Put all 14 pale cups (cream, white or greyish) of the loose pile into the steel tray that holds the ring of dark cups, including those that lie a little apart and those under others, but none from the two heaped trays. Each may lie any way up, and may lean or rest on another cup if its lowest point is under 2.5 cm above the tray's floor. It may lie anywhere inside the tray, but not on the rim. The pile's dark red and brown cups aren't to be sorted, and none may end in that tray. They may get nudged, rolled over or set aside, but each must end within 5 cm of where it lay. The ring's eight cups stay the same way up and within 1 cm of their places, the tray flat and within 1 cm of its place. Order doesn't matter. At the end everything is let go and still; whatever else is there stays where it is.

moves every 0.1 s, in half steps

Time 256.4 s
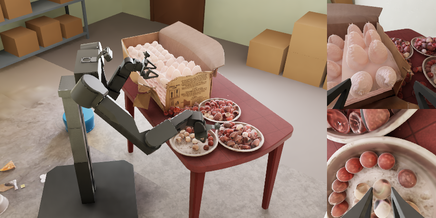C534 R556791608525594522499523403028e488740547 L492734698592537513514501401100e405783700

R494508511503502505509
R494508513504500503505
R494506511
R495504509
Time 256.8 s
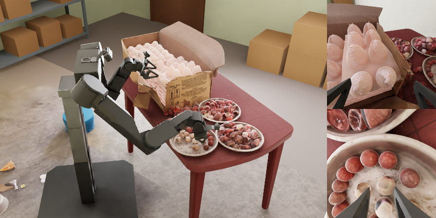C534 R555792609524594523498524403037e488741548 L492734698592537513514501401100e405783700

R499500506
hold
hold
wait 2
R503476505
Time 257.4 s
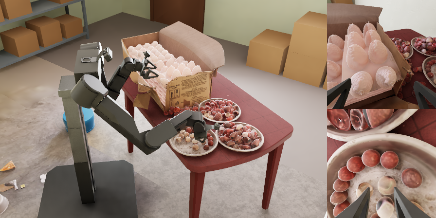C534 R555792609523594523498525403037e488740548 L492734698592537513514501401100e405783700

R509454509
R507438535502500498500
R500430557504498499500
R485454579504496501500
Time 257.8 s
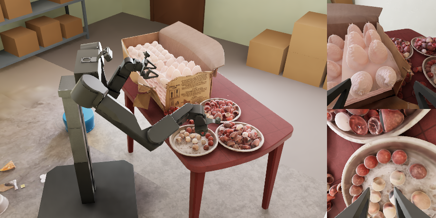C534 R555782615521594525494527404037e491737552 L492734698592537513514501401100e405783700

R481478580504498501500
R477492576502498502500
R478496572501498504500
R480496570501498504500
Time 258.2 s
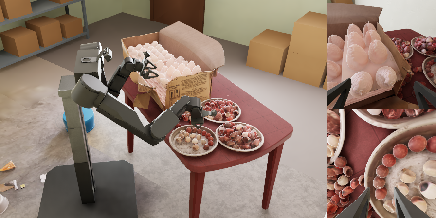C534 R550781631518594529493531405037e494738562 L492734698592537513514501401100e405783700

R484496568502500502500
R484496568502502502500
R482496568501502504500
R484494568503500505500
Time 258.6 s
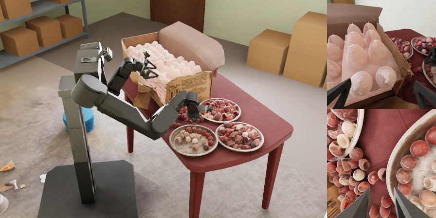C534 R546781645513594532491533406037e494739573 L492734698592537513514501401100e405783700

R489500565504500503500
R494506556502502502500
R496510546501502504500e504492543
R497506536501504504500
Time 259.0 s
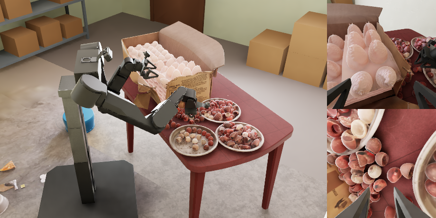C534 R543783657510593534489535407037e494739583 L492734698592537513514501401100e405783700

R506500515
R507506511
R509510509
R507514507
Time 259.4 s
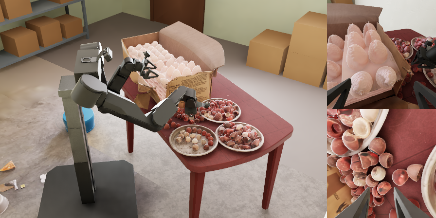C534 R543785660510594534488535407037e494739586 L492734698592537513514501401100e405783700

R503512506
R503510505
R503514505
R501516506
